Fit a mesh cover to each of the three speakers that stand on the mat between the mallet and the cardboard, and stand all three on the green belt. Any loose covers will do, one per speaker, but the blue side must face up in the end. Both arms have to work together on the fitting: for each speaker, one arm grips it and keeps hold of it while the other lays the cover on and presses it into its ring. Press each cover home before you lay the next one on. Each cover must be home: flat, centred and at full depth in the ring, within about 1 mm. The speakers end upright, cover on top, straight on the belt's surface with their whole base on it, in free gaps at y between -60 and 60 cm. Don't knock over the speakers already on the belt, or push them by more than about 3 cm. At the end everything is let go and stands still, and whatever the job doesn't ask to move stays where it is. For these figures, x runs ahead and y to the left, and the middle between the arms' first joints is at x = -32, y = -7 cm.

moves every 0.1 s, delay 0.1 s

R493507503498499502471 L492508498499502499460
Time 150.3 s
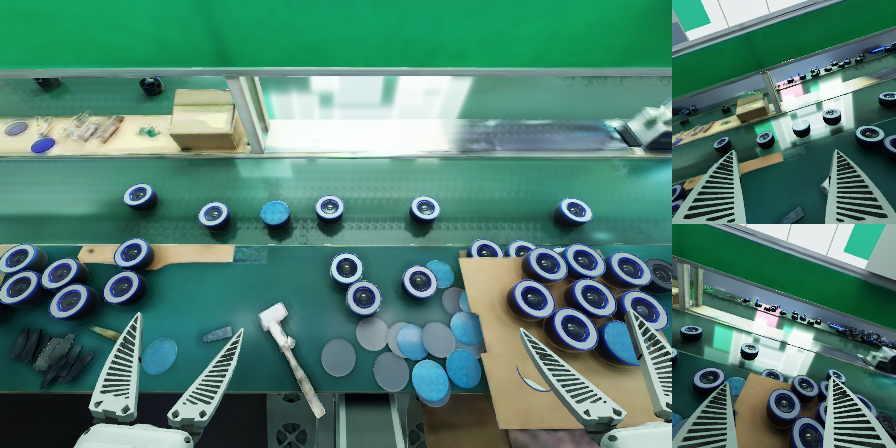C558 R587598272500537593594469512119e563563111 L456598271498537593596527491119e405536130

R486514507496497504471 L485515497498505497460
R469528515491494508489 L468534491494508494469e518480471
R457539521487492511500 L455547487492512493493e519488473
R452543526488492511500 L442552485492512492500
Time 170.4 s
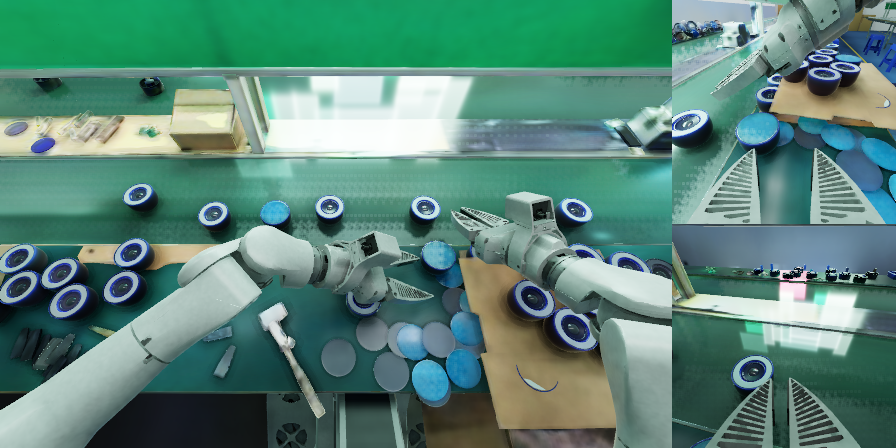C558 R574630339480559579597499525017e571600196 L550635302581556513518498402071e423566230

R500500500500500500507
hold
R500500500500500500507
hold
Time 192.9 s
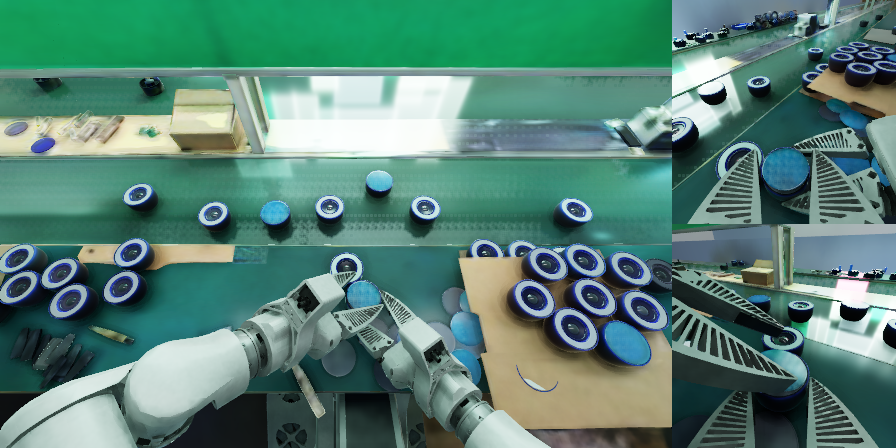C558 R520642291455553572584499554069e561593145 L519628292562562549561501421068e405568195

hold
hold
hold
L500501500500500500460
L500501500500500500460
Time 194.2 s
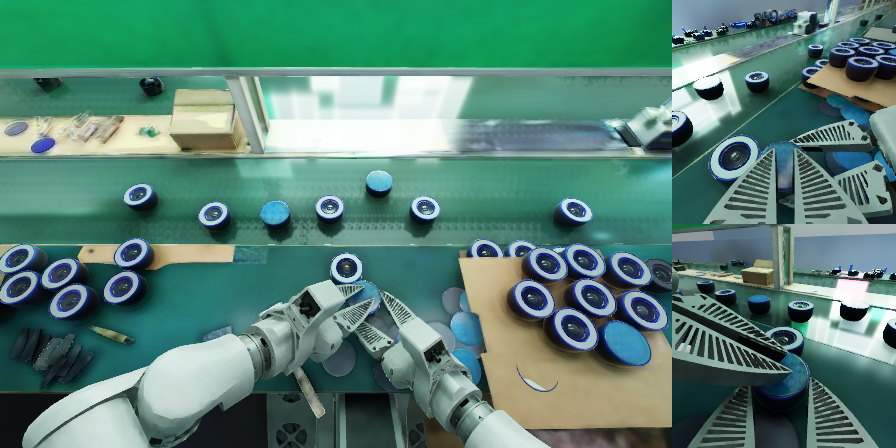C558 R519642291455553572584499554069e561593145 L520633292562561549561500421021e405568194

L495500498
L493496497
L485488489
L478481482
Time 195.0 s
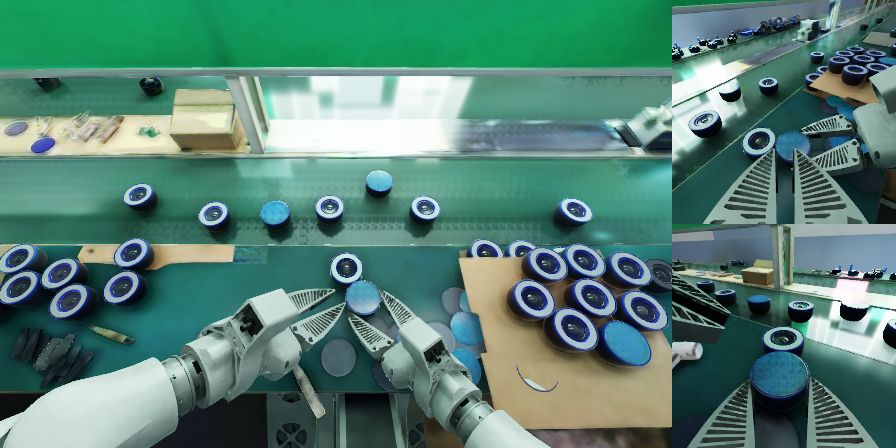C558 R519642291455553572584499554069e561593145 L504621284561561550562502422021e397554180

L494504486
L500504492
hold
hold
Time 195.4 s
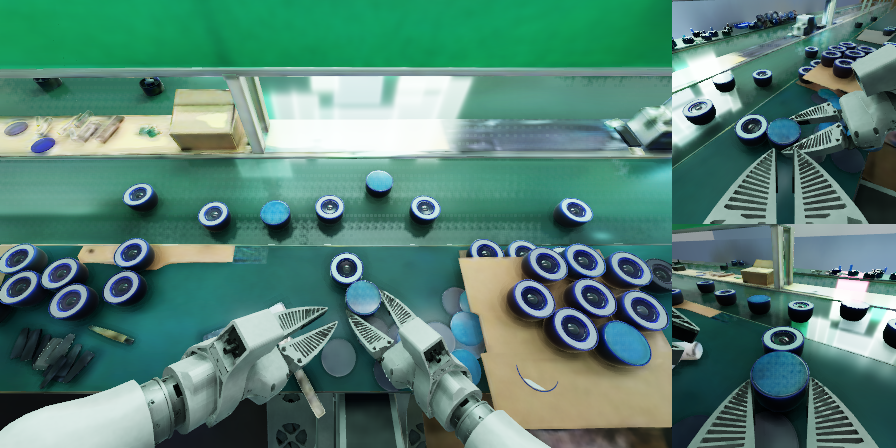C558 R519642291455553572584499554069e561593145 L502623278562562548561499421021e395550175

hold
hold
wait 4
L506501504
L511502508
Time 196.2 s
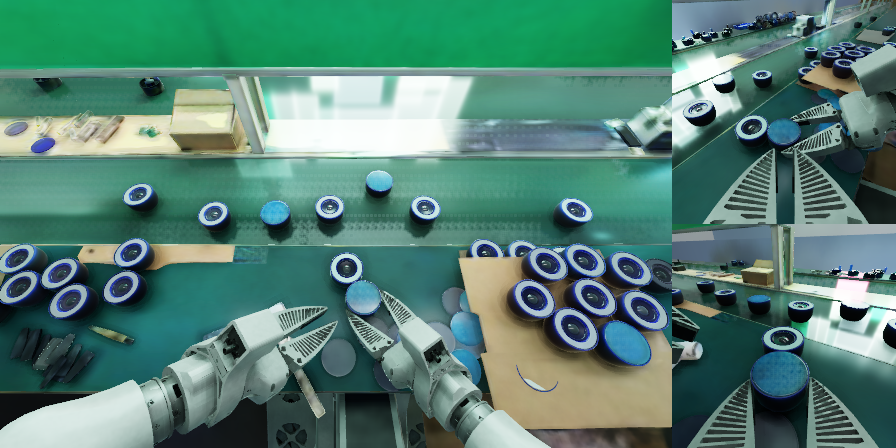C558 R519642291455553572584499554069e561593145 L503623278562562548561500421021e396551176

L520501519
L528502527
L527498533
L524497532503499500500
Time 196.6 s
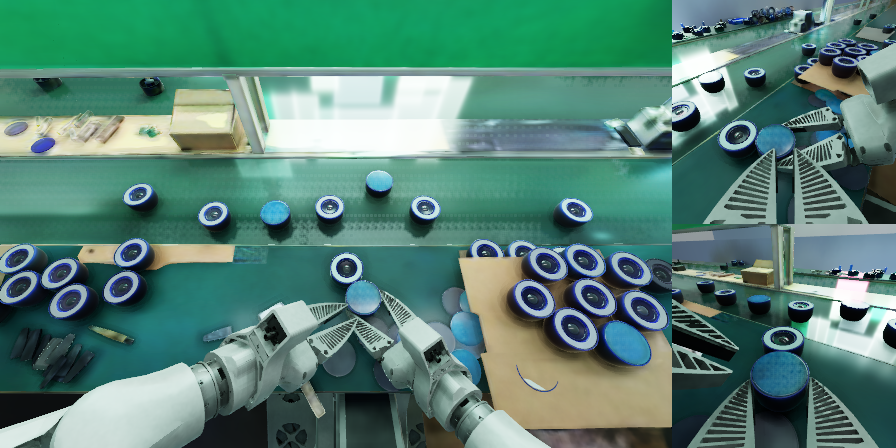C558 R519642291455553572584499554069e561593145 L513627282562563546560498420021e398557187

L515504523
L508509515
L504513508
L503512504
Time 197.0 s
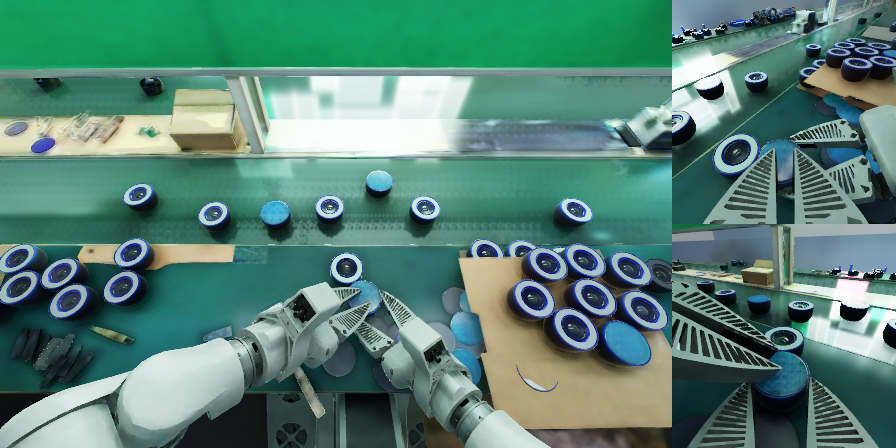C558 R519642291455553572584499554069e561593145 L518631289562563548561500421021e403564194

L500509502
L499507500
L498507498
L497507497
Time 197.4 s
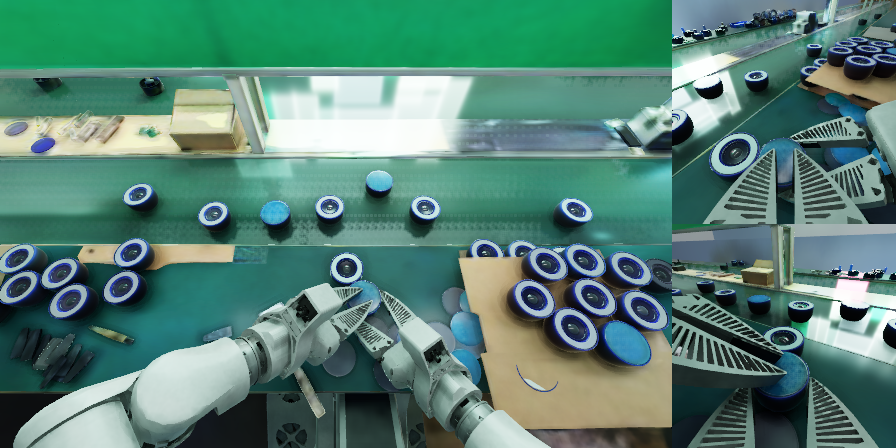C558 R519642291455553572584499554069e561593145 L519633290562561548561501421021e403565194

L497507497
L497507498
L497507498
L497507497
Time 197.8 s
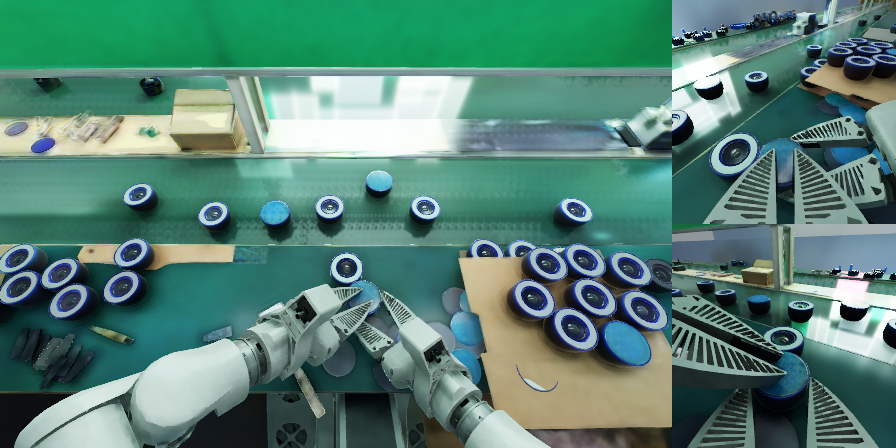C558 R519642291455553572584499554069e561593145 L519633290563561549561501421021e403565194

L497507497
L497506498
L497506498
L497507497
L496502496
L494498495
L486490489
L480482484
L472485475
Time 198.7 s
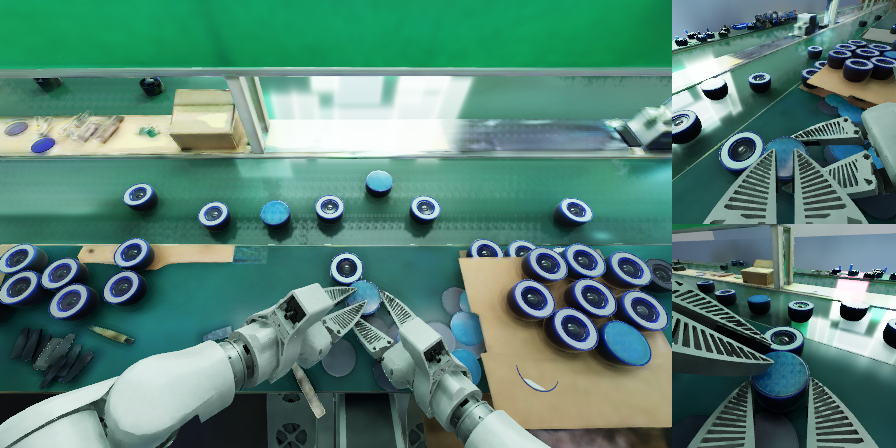C558 R519642291455553572584499554069e561593145 L514628289562561549561501421021e400560191

L467489469
L476499469497501500500
L487508471495501500500
L494507483497500500500e500502485
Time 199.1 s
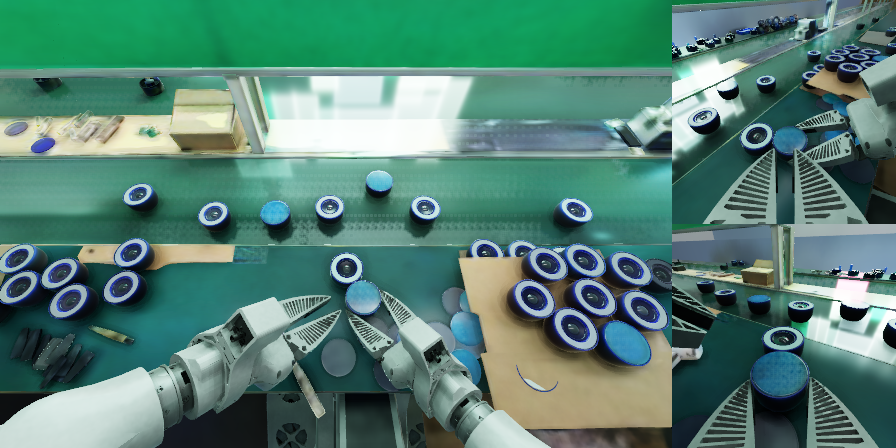C558 R519642291455553572584499554069e561593145 L503621282562561550561502421021e395547179

L499506491e501506492
L500503497
hold
hold
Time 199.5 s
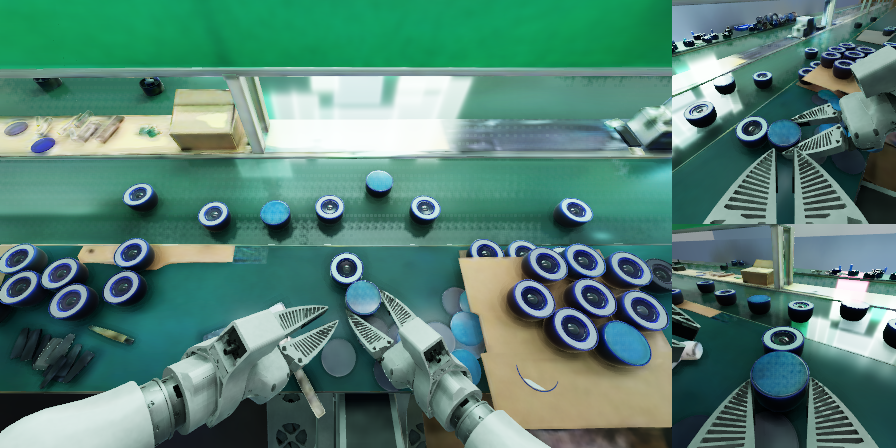C558 R519642291455553572584499554069e561593145 L502622279562562548561501421021e395547176

hold
hold
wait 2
R501495499 L500500500500500500540
R502489498 L500500500500500500540
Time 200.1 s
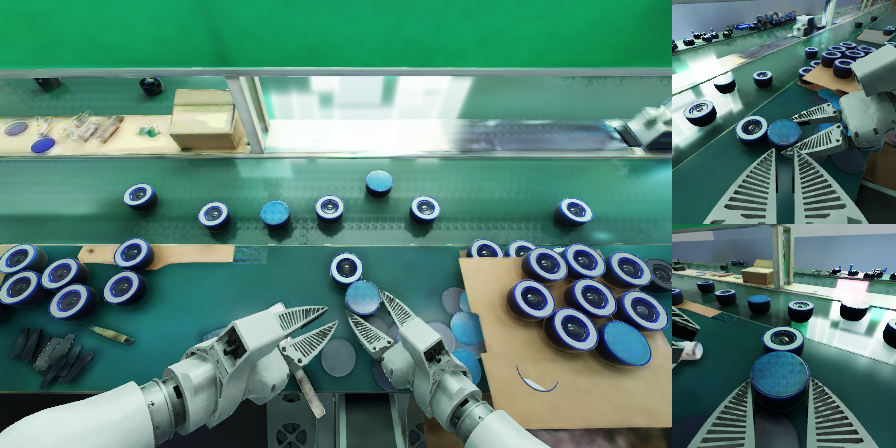C558 R519641291455553572584499554069e561593145 L502622278562562548561500421030e395547176

R506478501 L500500500500500500533
R511470504 L500500500500500500515
R524471522 L500500500500500500507
R535477537500502500500
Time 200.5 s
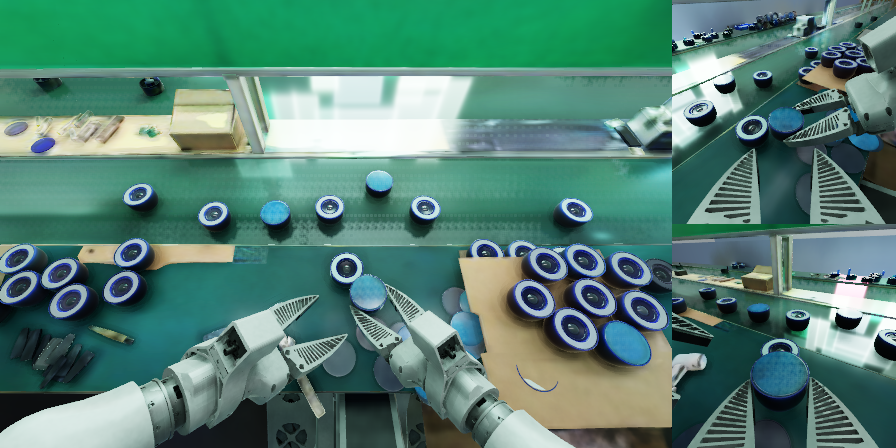C558 R522633292454553571584500554069e562595149 L502622278562562548561500421071e395548176

R545485551501503500500 Le502507498
R546492556501502500500 Le502507498
R549497558501503499500
R548496558501504500500
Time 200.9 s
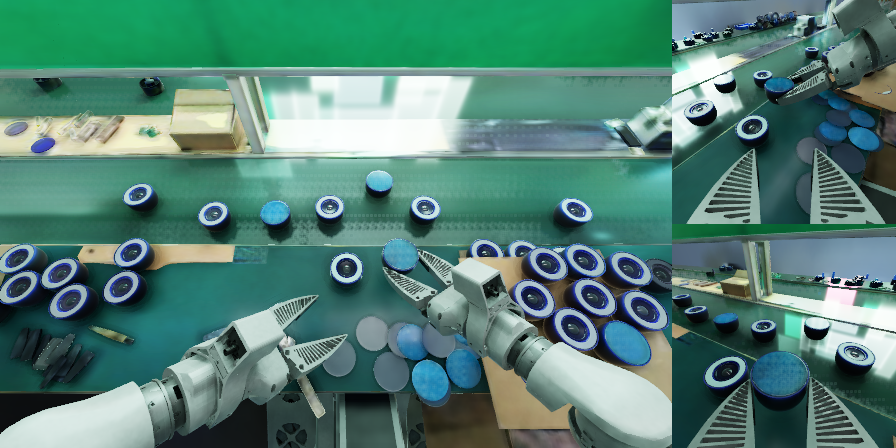C558 R540629311457554573586500551069e567601169 L502623278562562548562500421072e395549175

R548496558501507500500
R549495559501509500500
R549494559501512500500
R550494560501514500500
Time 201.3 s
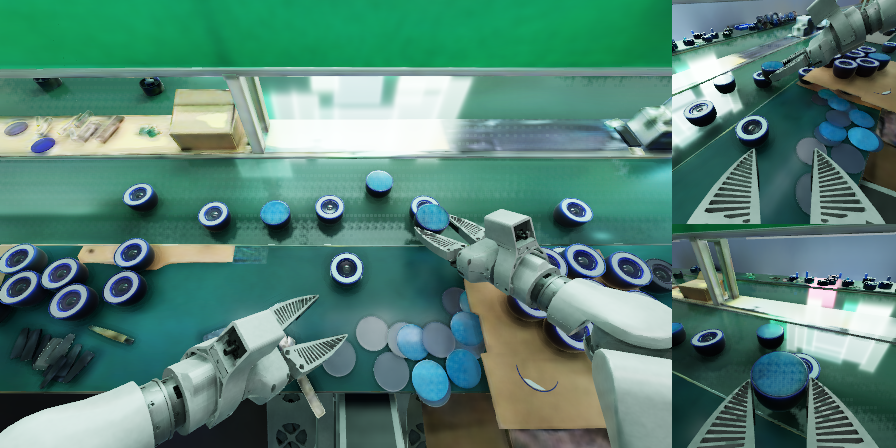C558 R558630331463554576590500544069e570602188 L502622278562562548561500421072e395549175

R548497558501514500500 L503501499500502500500
R547499557501514500500 L507502498500503499500
R540511549501512500500 L525505495501509498500
R533521542501510500500 L542508491501515497500
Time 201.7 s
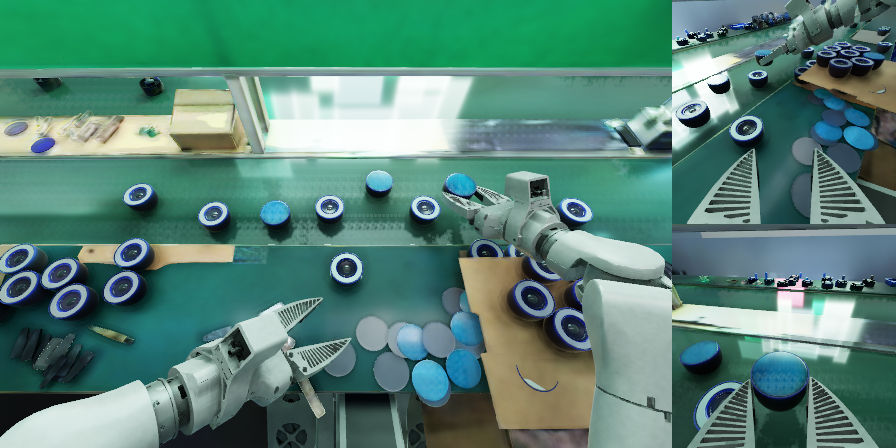C558 R578631354479554581597500525069e569597207 L504623277563562546559499420072e395549176

R518525526501506501500 L553505494503519497500e510522541
R507522515501503501500 L561503497505522496500e518536544
R503516506 L567501498505523494500
R501508502 L568500499505523493500
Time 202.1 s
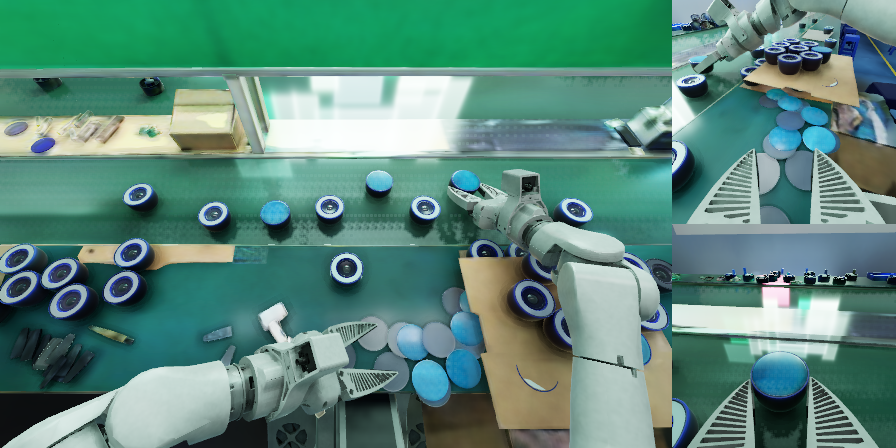C558 R588641365488554583599499515069e567593215 L529633266578559522530496405072e401560194

R500503501 L567500498505522493500
R500502501 L566501496504521494500
L550500498503515495500
L534496503503510496500
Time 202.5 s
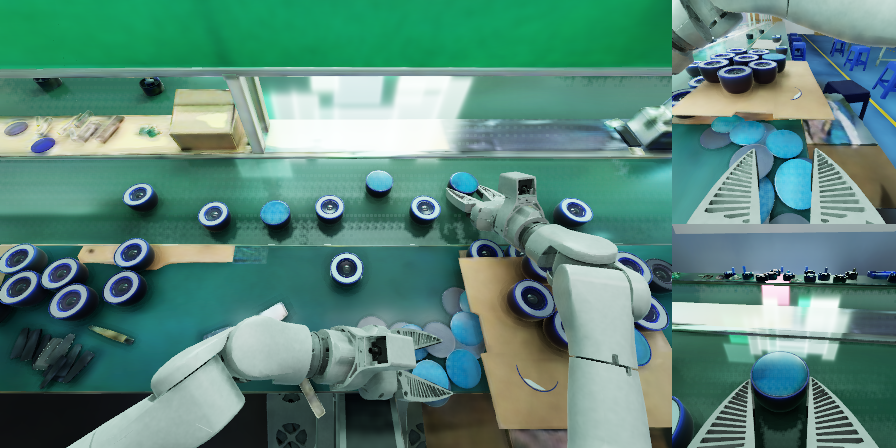C558 R588643366488554583599499515069e567593216 L553637261585553500501497400072e414573210

L516498502501505498500
L506497504
L501498502
hold
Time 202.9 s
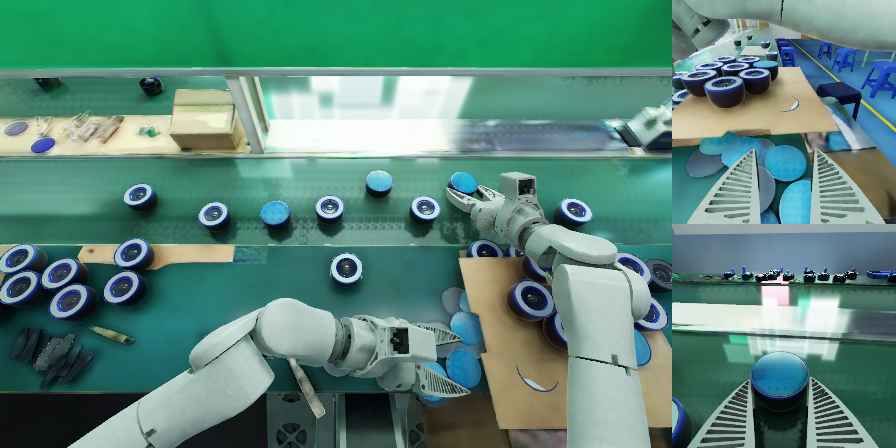C558 R588643366488553584599500515069e567593216 L561637262586551493492499400072e421576217

hold
hold
R501500500500500500522 L502502500
R500500500500500500522 L505504499502500500500
R501499498500500500512 L509511499503500500500
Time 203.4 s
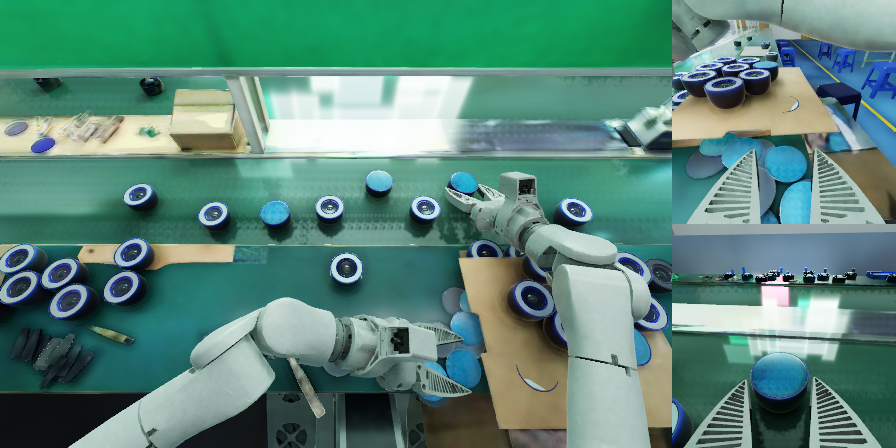C558 R588643366488553584599500515083e567593216 L562637262586551493492500400072e422576217

R501497497 L512514498503500499500
R501490488 L510514498
R502485480 L507512498502499500500
R502479473 L503509500
